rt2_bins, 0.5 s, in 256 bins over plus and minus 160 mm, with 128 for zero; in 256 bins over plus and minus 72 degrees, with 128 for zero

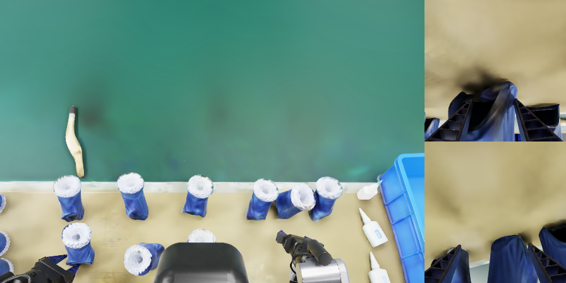R 285 -330 50, 47 3 -88, 21 97 14, 83. L 212 405 32, 48 -29 -83, 48 88 -3, 54. Camera 17 -31 1277, 45 -2 -89, -1 -100 2

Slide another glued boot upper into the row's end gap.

0 128 128 128 128 128 128 50 178 98 126 131 130 138 125
